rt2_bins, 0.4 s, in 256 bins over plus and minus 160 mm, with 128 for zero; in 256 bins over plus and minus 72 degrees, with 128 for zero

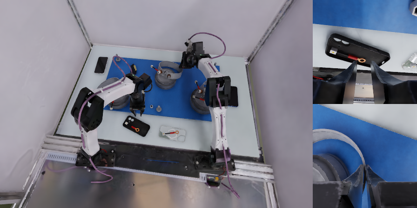R 601 -153 59, 57 44 -69, 29 -90 -34, 5. L 248 99 70, -2 1 -100, 2 -100 -1, 24. Camera -149 -25 937, 47 3 -88, 3 -100 -1

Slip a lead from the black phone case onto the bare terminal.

0 128 128 128 128 128 128 255 127 130 128 128 127 81 188
